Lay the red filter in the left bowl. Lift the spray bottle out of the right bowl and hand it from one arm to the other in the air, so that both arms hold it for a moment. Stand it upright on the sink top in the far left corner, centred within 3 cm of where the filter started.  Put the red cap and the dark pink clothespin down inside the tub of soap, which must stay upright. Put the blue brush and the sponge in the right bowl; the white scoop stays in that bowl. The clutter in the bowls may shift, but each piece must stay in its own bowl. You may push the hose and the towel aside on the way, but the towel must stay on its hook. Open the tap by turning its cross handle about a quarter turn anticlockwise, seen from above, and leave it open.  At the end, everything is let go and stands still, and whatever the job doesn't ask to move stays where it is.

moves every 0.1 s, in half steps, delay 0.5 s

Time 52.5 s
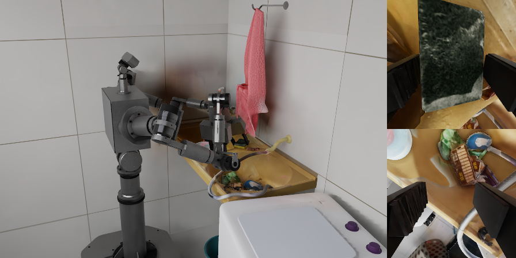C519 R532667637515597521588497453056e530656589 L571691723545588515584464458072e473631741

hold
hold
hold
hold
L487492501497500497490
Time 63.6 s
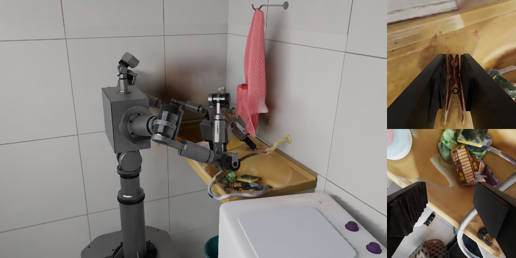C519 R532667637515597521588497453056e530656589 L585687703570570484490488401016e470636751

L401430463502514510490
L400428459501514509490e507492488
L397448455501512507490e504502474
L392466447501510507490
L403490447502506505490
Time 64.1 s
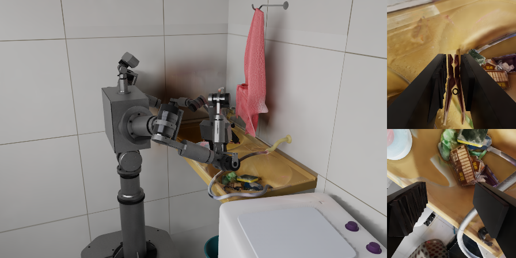C519 R532667637515597521588497453056e530656589 L558673694564575482484490402016e468638761

L419510449
L441516465
L466512477
L487508490
hold
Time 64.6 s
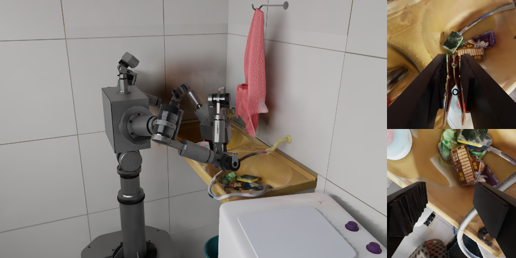C519 R532667637515597521588497453056e530656589 L530659683556580478476490404016e470636758

hold
hold
L498516499
L498534499
L499550502
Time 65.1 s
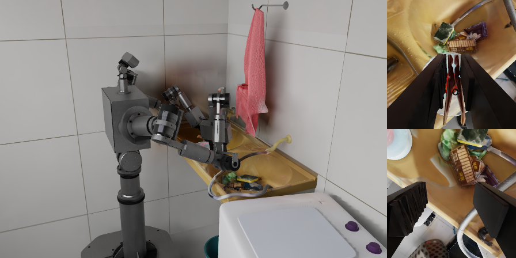C519 R532667637515597521588497453056e530656589 L520662677555580478475490404016e469639753

L499558502
L498550504
L498540504e490510518
L499528502e496500516
L499516502
L500506500
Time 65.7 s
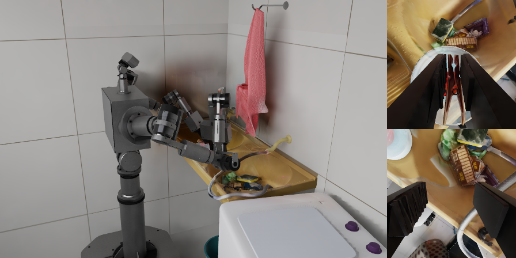C519 R532667637515597521588497453056e530656589 L519669676555580477474490404016e467642754

hold
hold
hold
L500500500500502500526
L500500500500502500526
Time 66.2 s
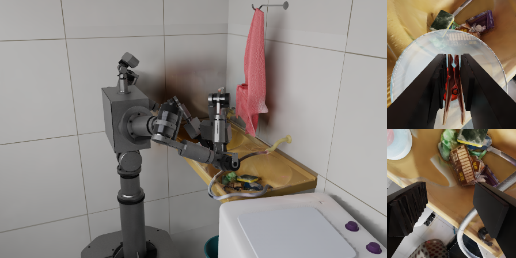C519 R532667637515597521588497453056e530656589 L519677676555580477475490404016e465645757

L499500502500500500512
hold
hold
hold
L492484503
L484468506
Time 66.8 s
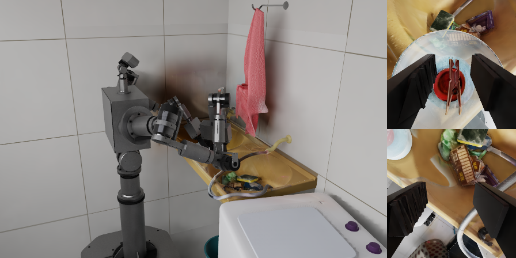C519 R532667637515597521588497453056e530656589 L519677676555580477475490404042e465645757

L471442512
L459422515
L468438508
L482460506
L492482503
L498496499
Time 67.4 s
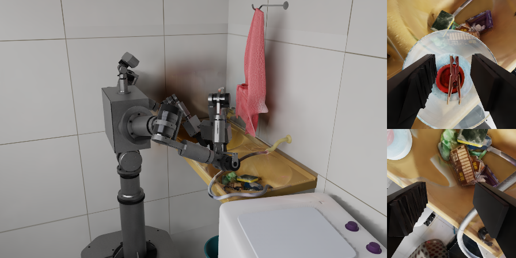C519 R532667637515597521588497453056e530656589 L516673677555581477474491404042e466644757

hold
hold
L503496503e499500502
L515486511501500498500e501498503
L531474519500500494500e502496505
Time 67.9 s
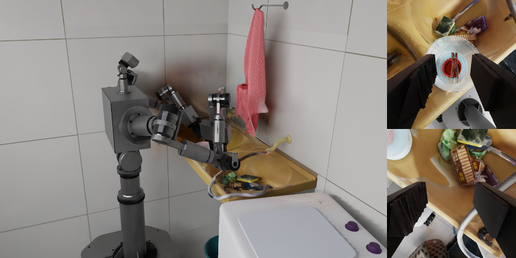C519 R532667637515597521588497453056e530656589 L511661680555580477474491404042e468639757

L545462527501498492500e501496507
L557452541502496490500e503494508
L565442553502496490500e504492512
L570438566502496490500e503492514
L575432579503496488500e503492514
L573432591505496489500e503492514
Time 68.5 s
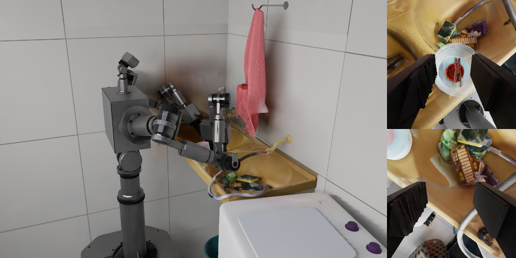C519 R532667637515597521588497453056e530656589 L515657683557579478474491404042e468639757

L569434605506496492500e505490515
L563440613505496493500e504490517
L558446622504496495500e502490516
L549456627505498498500e503490514
L541468625504498500500e503490514
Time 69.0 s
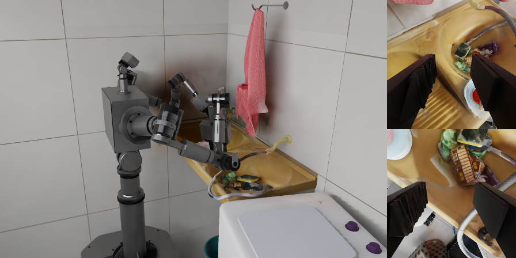C519 R532667637515597521588497453056e530656589 L533641700565573482476497403042e469637760

L533478624504500502500e504490512
L521490617503504503500e504492512
L513500609500506504500e504492512
L508510601500508506500e502492510
L504516588498510506500e503492508
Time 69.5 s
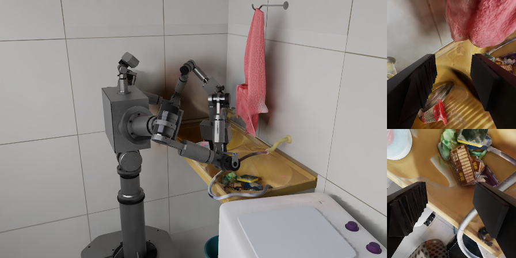C519 R532667637515597521588497453056e530656589 L549628732569571487477505403042e470635764

L499524575498512506500e503494508
L496528561498514506500e502494505
L495528548496516505500e502494505
L495528539497516503500e502494505
L494526530495514502500e501498503
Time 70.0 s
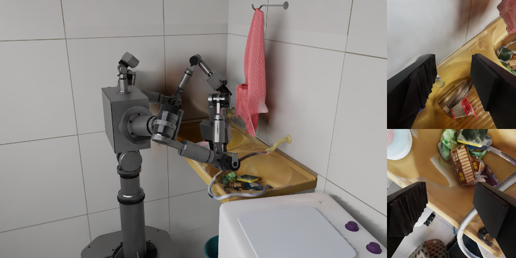C519 R532667637515597521588497453056e530656589 L554628762565574485471506405042e471633767

L493524521495512502500e502496501
L495518513497510501500e502498501
L496514509497508501500e502498501
L498506504e500500500
Le500502500
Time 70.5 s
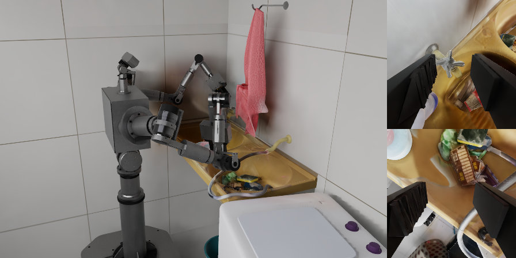C519 R532667637515597521588497453056e530656589 L553636777558577473456502410042e471631769

hold
hold
hold
hold
L504506500500500500530
